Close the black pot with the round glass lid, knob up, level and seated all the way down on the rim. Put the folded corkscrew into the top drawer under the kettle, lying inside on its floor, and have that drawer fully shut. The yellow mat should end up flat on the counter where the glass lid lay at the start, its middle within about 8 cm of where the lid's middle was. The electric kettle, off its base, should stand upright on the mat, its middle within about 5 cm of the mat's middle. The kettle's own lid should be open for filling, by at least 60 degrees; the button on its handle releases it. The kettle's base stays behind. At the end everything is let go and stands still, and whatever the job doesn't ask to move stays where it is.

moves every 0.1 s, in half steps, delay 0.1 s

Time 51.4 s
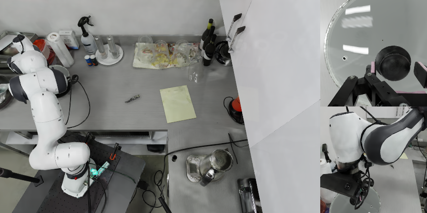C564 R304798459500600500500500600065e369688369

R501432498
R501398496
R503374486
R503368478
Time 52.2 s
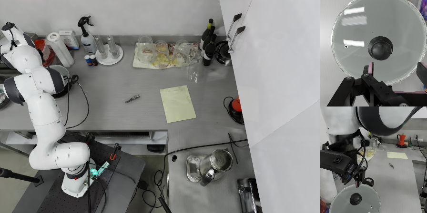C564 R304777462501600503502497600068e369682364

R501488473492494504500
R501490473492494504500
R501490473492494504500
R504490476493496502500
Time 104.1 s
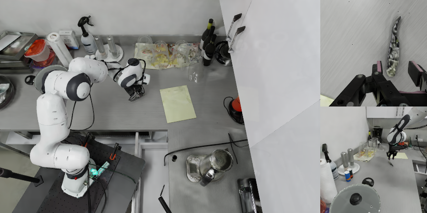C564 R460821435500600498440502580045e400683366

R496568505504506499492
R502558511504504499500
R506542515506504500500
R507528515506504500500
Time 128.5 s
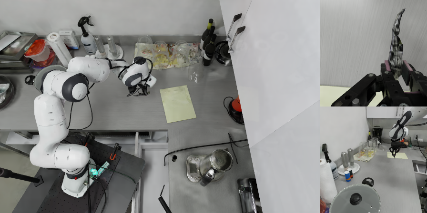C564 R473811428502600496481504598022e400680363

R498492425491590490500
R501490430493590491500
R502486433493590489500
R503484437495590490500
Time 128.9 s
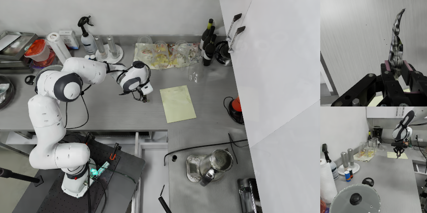C564 R473810415503599488526510596022e395677362

R502484439498592489500
R501488443499592489500
R501490443500592487500e466500501
R503492444500592487500e465502505
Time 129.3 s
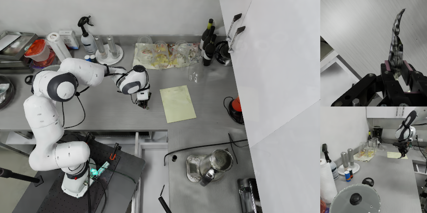C564 R473810404503599483562511577022e392676361

R506494445499590485500
R512498447498590480500
R516502448497590478500
R518506449496590475500
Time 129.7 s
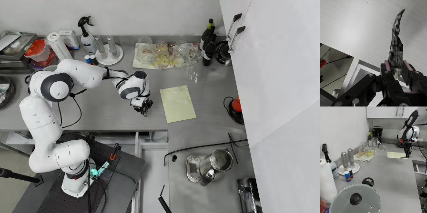C564 R472810391499598481593508536022e387675360

R520508450496588475500
R524508449497588473500
R526508450497588473500
R528508448497588472500
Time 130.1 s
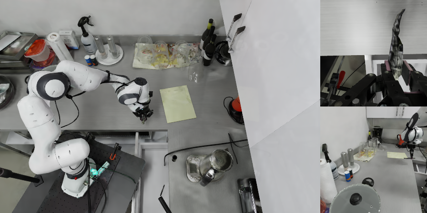C564 R472812379498598478600500491022e384677362

R530508449497588472500
R533510448499588472500
R535512447502588471500
R539516442506588470500
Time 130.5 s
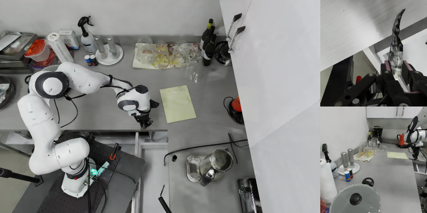C564 R472815368497597476585490448022e381680365

R545520437508588471500
R555528432515586469500e514540532
R563534427519584469500e534538531
R570540425524576468500
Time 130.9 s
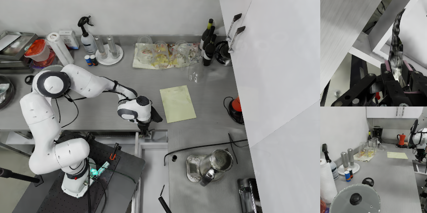C564 R473819355496598482552486416022e383684368

R573546424524572468500
R572548427526566469500
R574546428528562469500
R564528455519540475500
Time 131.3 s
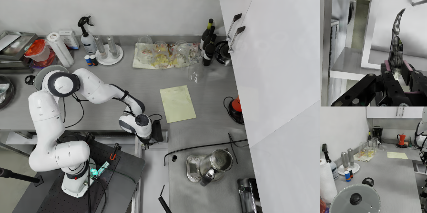C564 R477827342502600494514494401022e391687370

R557512477511522481500
R548500502505506485500
R543494517501500485500
R540494520500496487500
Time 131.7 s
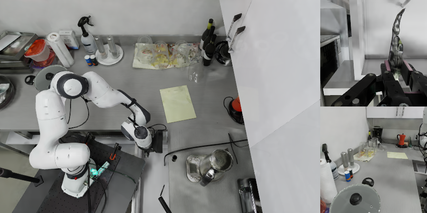C564 R480831335506600500499500400022e399688370

R542492519500496487500
R535492514499496489500
R525496507500498494500
R513498500
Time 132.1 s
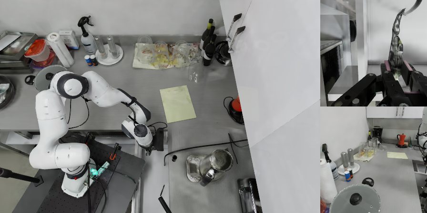C564 R484830338510599500500500400022e399688370

R506502496
R502502494
R502504494
R501502498
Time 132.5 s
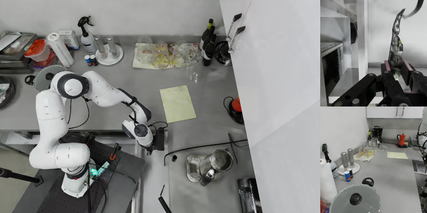C564 R485830337511599500500500400022e399688370

hold
hold
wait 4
R499534497
R498568495
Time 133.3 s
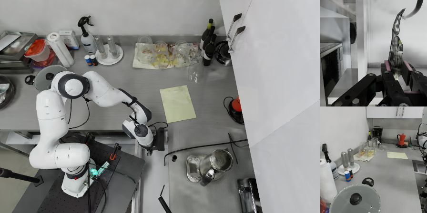C564 R485830337511599500500500400022e400689370

R499600491
R504618482
R507624479
R510624478
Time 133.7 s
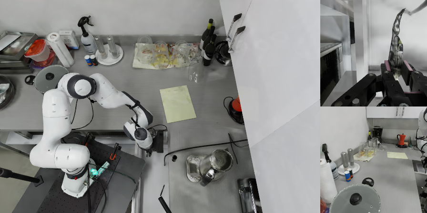C564 R484842337511599501499502400022e404697374

R506616477
R505608474e544600519
R503600473e540592512
R503594473
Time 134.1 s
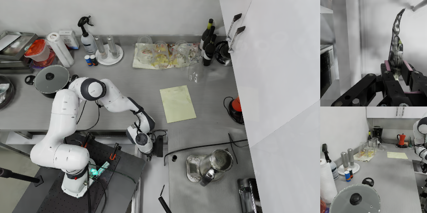C564 R483857335511599500499500400022e410711378

R505586480
R507582486
R507570492
R506562496
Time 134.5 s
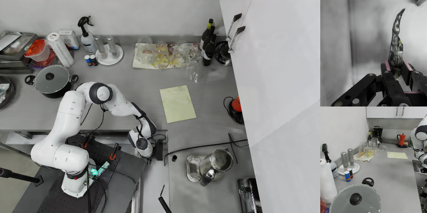C564 R483871332511599500499500400022e414723379

R504540495
R504524495
R504510495500498500513
R501502496502498501513
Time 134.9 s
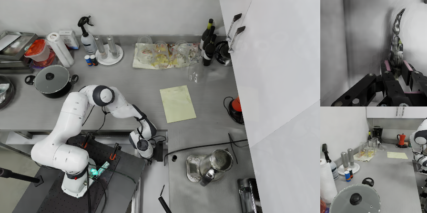C564 R483878332511599499500499400022e415729379

R501498496502500501511
R499498496
R499498496
hold
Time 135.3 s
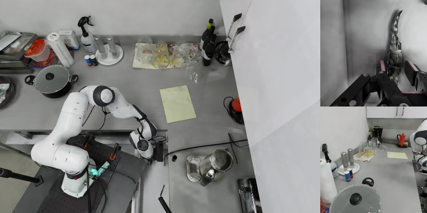C564 R484878332511599499500499400035e416730379

hold
hold
hold
hold
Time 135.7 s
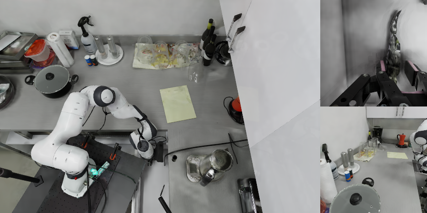C564 R484878331511599500500500400035e416730379

hold
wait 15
R500472500
R500442500
R501410511
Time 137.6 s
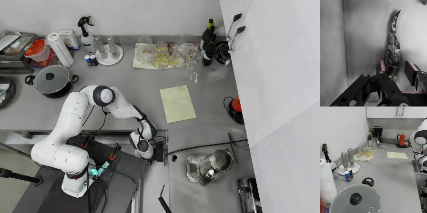C564 R484877331511599500500500400035e415728379

R497390522
R488376536
R479370543
R462366548499502502488e454344463
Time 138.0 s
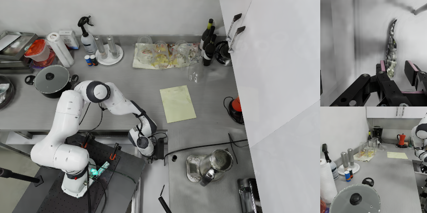C564 R485863334512599500501500400035e412716379

R447364549499504502488e443336451
R426372555498504506481
R409380560499504508490
R388412561499502515484
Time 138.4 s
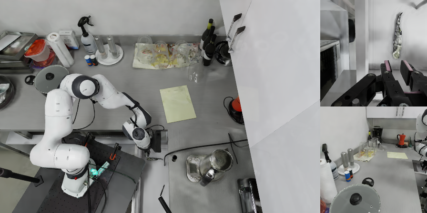C564 R479845340511599500501500400017e404697374

R373440562500502519493
R373472555498502523489
R383494551497502520495
R422528536497502514495
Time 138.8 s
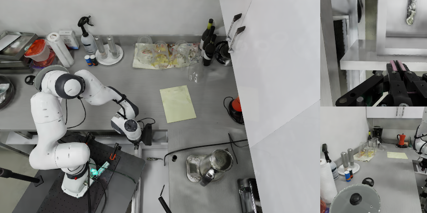C564 R459838349500600502501502400003e394683367

R457554525497502508500
R489574513497504503500
R513588505496504499500
R527572501e530576548
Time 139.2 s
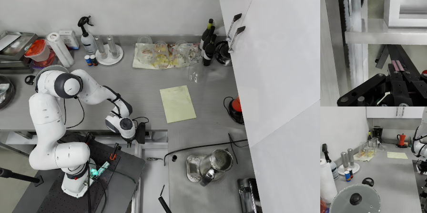C564 R448843353493600502501502400001e392684368

R534554501495500496500e526560536
R530534504
R528522510
R524514510
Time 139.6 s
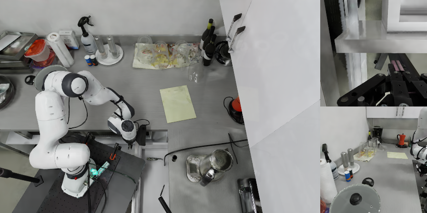C564 R449849352493600501500501400001e394690372

R520514509
R518512504
R515510501
R510508497
